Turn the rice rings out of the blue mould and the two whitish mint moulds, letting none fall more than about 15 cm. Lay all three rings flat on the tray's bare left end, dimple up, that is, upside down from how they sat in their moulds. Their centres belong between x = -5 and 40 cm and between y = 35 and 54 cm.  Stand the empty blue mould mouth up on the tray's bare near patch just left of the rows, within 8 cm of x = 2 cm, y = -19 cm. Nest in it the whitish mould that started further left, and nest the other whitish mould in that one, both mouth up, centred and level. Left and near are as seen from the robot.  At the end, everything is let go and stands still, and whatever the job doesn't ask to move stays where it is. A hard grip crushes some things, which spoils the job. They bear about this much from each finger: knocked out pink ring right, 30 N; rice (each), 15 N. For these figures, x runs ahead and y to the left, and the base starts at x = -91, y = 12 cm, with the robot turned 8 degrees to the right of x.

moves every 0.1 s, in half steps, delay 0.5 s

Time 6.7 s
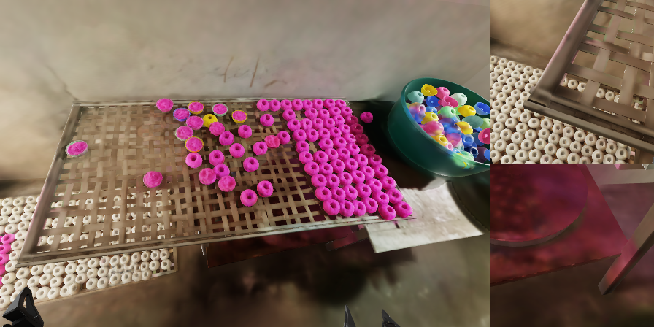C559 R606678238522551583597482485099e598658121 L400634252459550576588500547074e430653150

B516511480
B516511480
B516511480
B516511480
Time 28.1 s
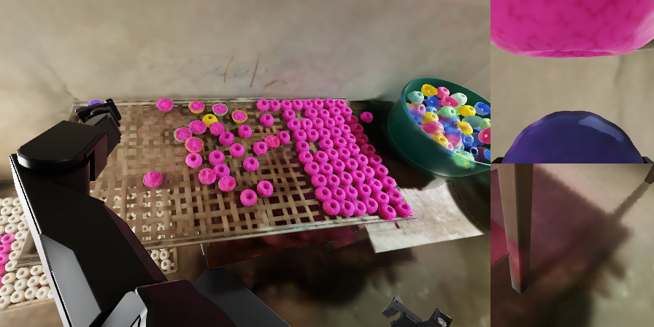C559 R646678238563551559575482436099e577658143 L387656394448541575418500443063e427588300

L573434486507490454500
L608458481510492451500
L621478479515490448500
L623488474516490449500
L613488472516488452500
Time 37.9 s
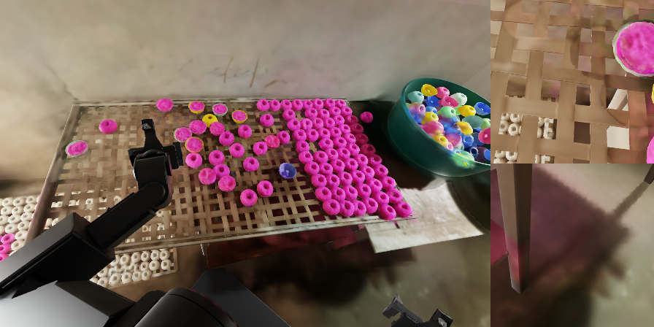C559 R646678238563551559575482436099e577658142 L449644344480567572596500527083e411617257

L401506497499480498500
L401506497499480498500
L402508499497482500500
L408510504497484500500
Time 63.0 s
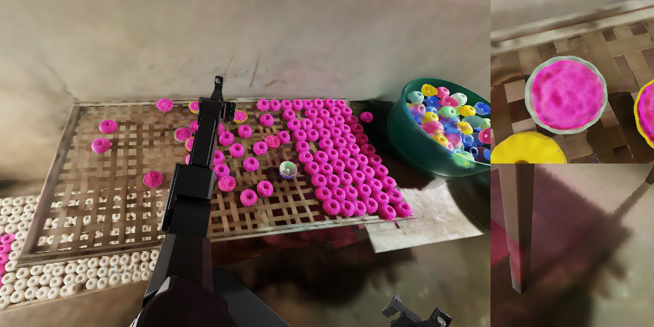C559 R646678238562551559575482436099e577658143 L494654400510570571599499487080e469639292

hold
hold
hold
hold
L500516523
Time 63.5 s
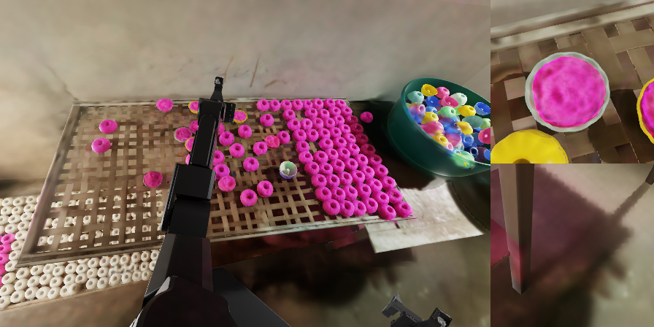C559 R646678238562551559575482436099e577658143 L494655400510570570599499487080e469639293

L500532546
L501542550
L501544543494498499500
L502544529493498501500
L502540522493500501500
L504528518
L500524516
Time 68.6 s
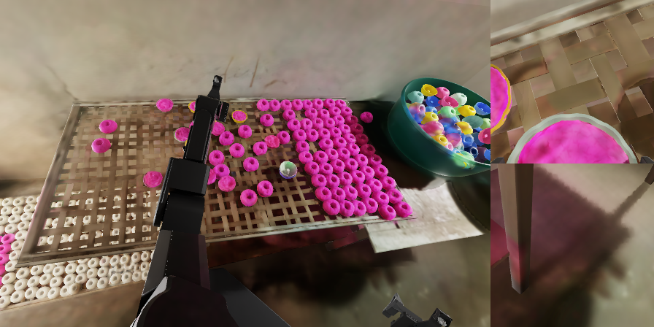C559 R646678238563551559575482436099e577658143 L487656400505574567597512480063e463635294

L412482450489528541500
L408482448489530541500
L408482445489530541500
L410486444488530540500
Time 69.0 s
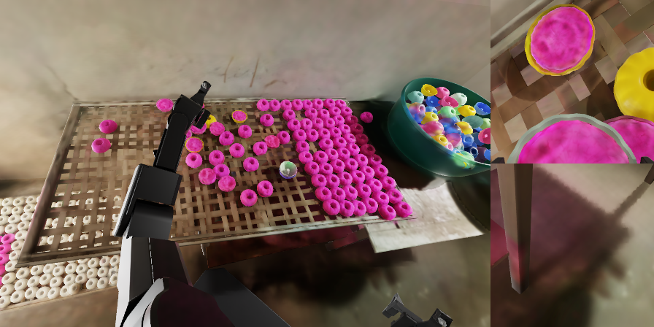C559 R646678238563551559575482436099e577658143 L469652390493576564586538464063e444631287

L415488445487534538500
L416488442484534538500
L414490443481534541500
L415490447482536542500
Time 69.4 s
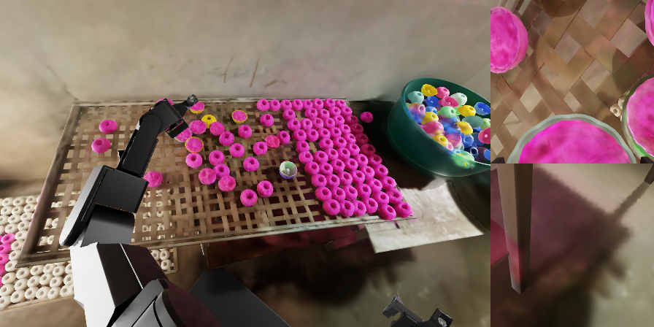C559 R646678238563551559575482436099e577658143 L450652380483579559562555444063e426621281

L418492448480538539500
L422494447479538537500
L425494450477540539500
L430498451475544535500
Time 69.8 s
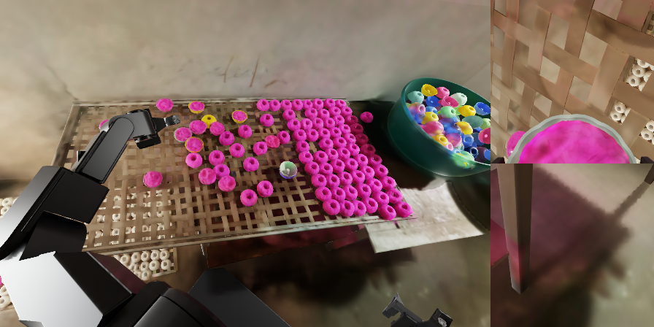C559 R646678238563551559575482436099e577658142 L435653369476580555534560427063e413607274

L437500456474546538500
L442504456474546538500
L456512464479546537500
L460516465481544538500
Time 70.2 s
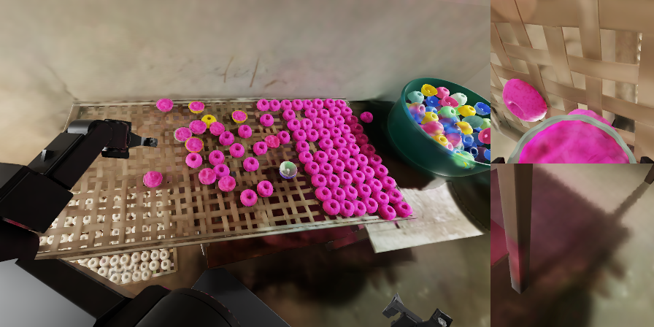C559 R646678238563551559575482436099e577658142 L414654356466580549492549413063e404591267

L470520468484538538500
L474524470487534538500
L492514481503522536500e497522490
L502504486518508532500e493544478
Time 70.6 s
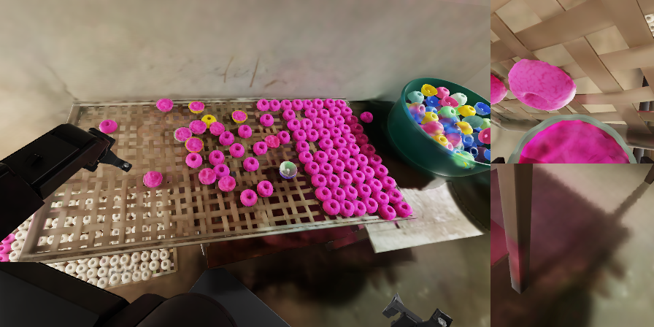C559 R646678238563551559575482436099e577658142 L399655347459579546453525415063e402577266

L522502495528502516500
L517500492522504518500
L510500490518502516500
L512500493516502513500
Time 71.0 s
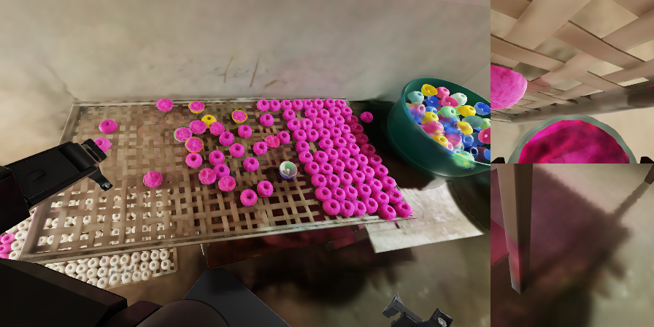C559 R646678238563551559575482436099e577658142 L391658343451571550432505427063e402571267

L512502496508502507500
L511506494
L508504494
L508504497
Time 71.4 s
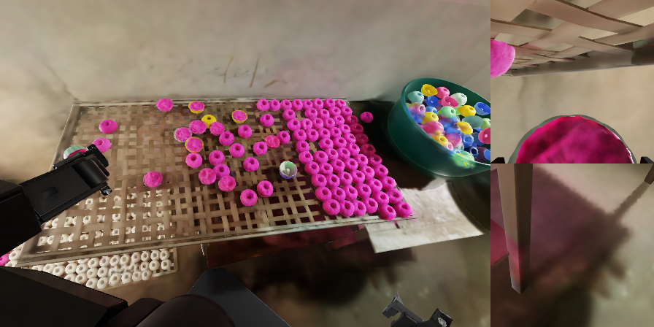C559 R646678238563551559575482436099e577658142 L390656343439549562429500430063e401578264

L508504497
L508504497
L508502497
L505502496
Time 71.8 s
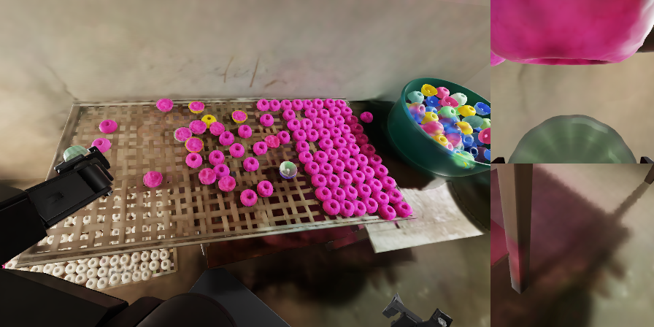C559 R646678238563551559575482436099e577658142 L390655342436541565429499430063e401582263

hold
hold
hold
L510478500497498487500
L519458498494498477500
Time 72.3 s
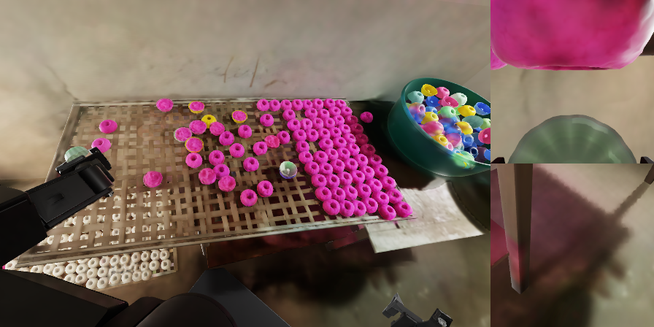C559 R646678238563551559575482436099e577658142 L391656342436541565429500430063e401582263

L551436500507500467500
L582440497515502460500
L612454496517516461500
L625464500518526465500
L631474498515534468500
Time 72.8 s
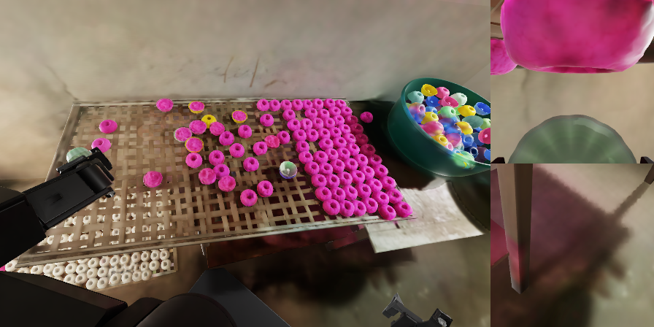C559 R646678238563551559575482436099e577658142 L392656341438545564429501430063e401582262

L627478496514536469500
L622480493510534471500
L619486490505532471500
L624490489502530468500
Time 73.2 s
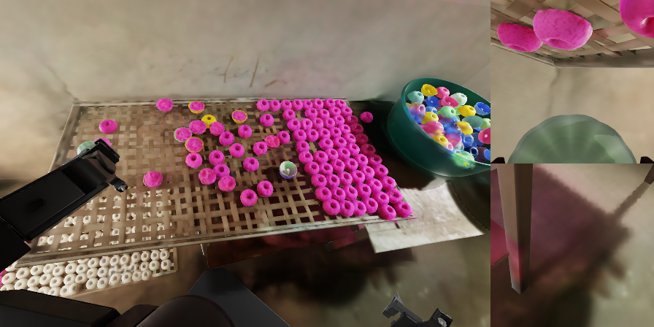C559 R646678238563551559575482436099e577658142 L408645341454554571428525435063e398580252

L627496489500526464500
L631496491496514460500
L629496492493506459500
L627488496494496454500
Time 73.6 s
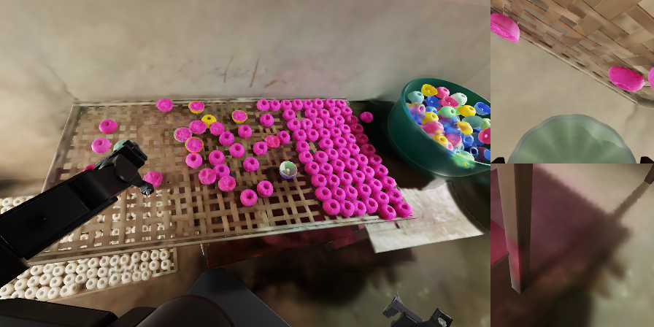C559 R646678238563551559575482436099e577658142 L433641341485554583423547456063e397582249

L617492494490486449500e530588532
L603492492487480449500
L594498487485474446500
L584500487485472446500
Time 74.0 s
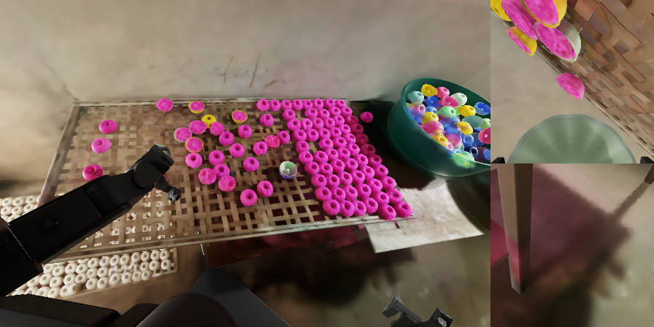C559 R646678238563551559575482436099e577658142 L454642338507555583431563464063e398586251

L586500486483472442500
L578500486481470446500
L577498488481470446500
L575498489481468446500
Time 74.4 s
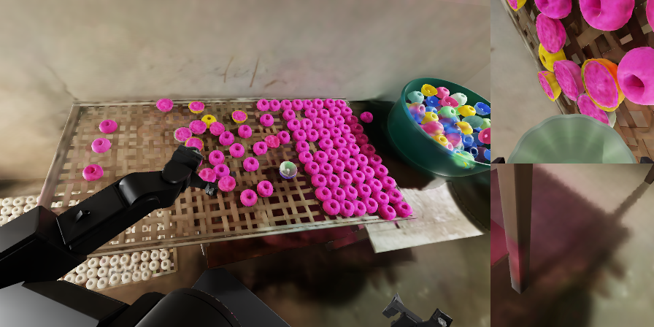C559 R646678238563551559575482436099e577658143 L479640337519556581465581452063e406605257

L576502486479468448500
L577502485480470449500
L576500486479470451500
L577500488478470453500
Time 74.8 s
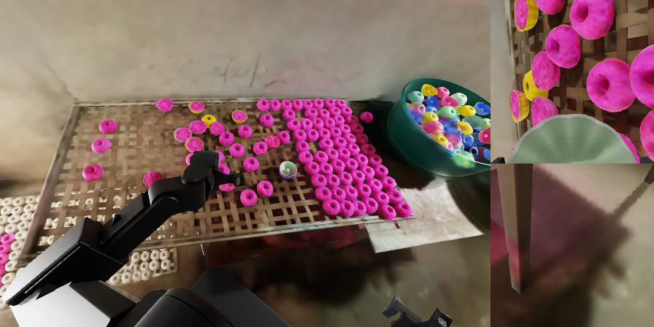C559 R646678238563551559575482436099e577658143 L494640334522558578509579439063e418627257

L578500489478472453500
L578504492479472458500
L576508496477472462500
L586512499477478465500
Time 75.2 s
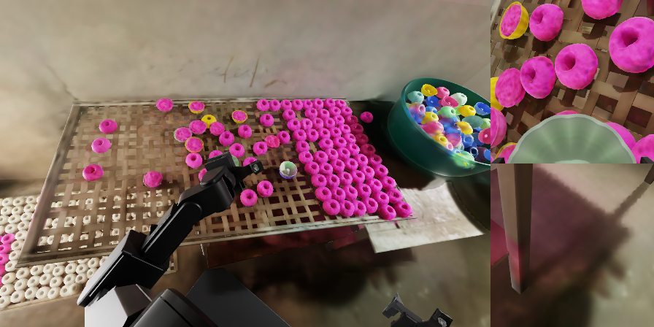C559 R646678238563551559575482436099e577658143 L507641332523560576550560437063e439646255

L585516501478480469500
L589520503477486477500
L596520506478492482500
L588530512483498491500
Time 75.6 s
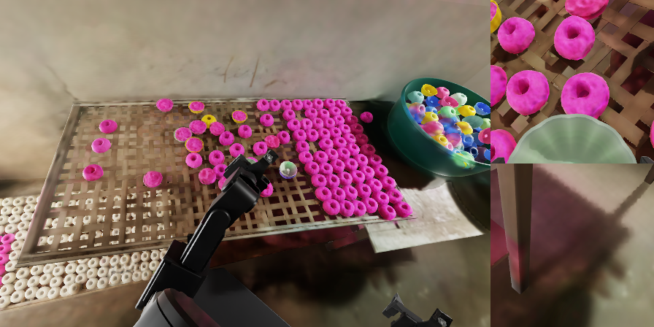C559 R646678238563551559575482436099e577658142 L522640330527562574578531446063e464658251

L577546510485504497500e532492521
L552562507487506503500e498496517
L535566508489508506500
L516564510492502503500
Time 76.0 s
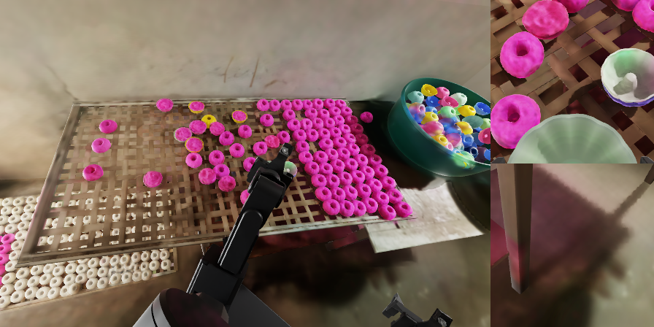C559 R646678238563551559575482436099e577658142 L538640330530565570589507455063e487662250

L508566507492500503500
L502550499494500505500e474500503
L496538495494502505500e475500504
L495524497497504505500
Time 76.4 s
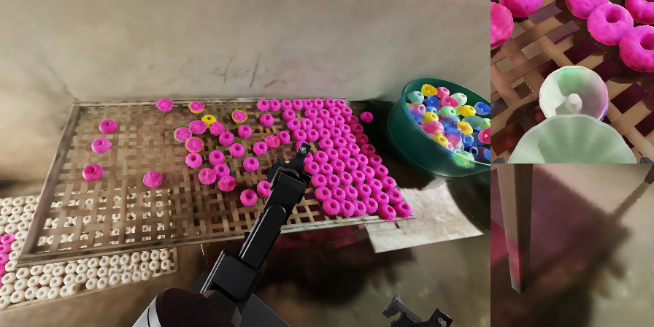C559 R646678238563551559575482436099e577658142 L552645332534568565589500453063e496661252

L490522500495500504500
L492522499494500502500
L492522499494500502500
L493518501
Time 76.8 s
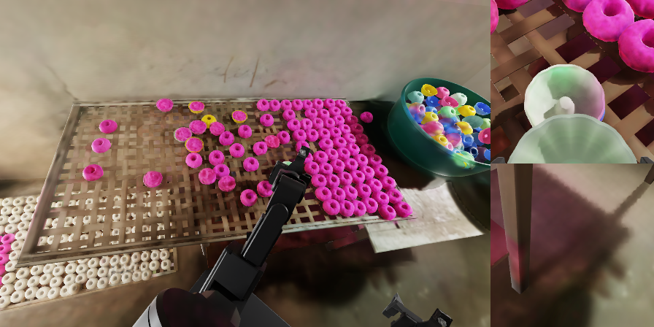C559 R646678238563551559575482436099e577658142 L555651333534568564589499454063e495661252

L492510503
L494504502
L497500502
hold
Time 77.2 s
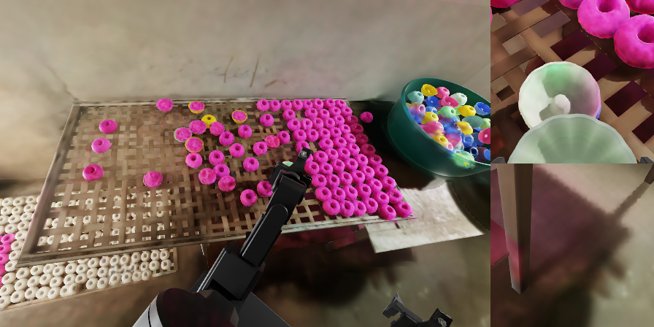C559 R646678238563551559575482436099e577658142 L555652333535569564588500453063e494661253

hold
hold
L507500522
L516502543
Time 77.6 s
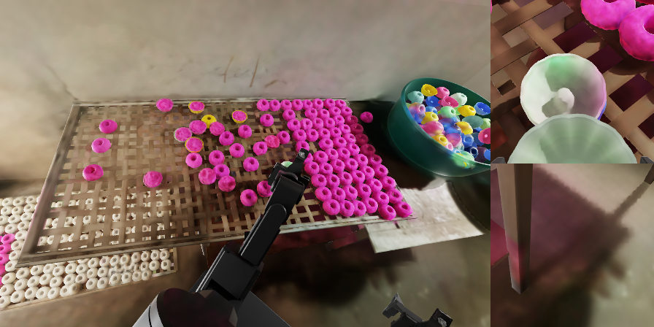C559 R646678238563551559575482436099e577658142 L554654333534570563588500453063e493661253

L523504561
L528500564
L524512550e507484548
L519520536e499486537
L511514520
L515502503
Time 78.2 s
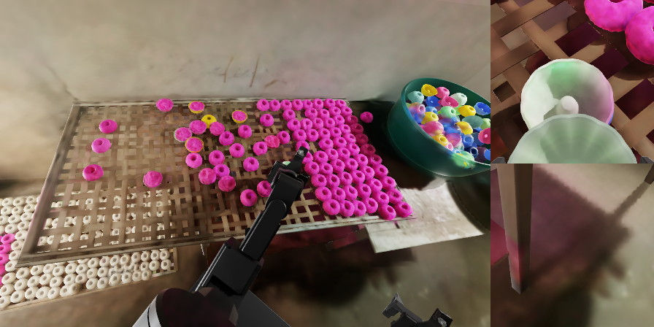C559 R646678238563551559575482436099e577658142 L555656336533571562588500453063e493661254

L514490499
L514486499
L513486500
L510488500
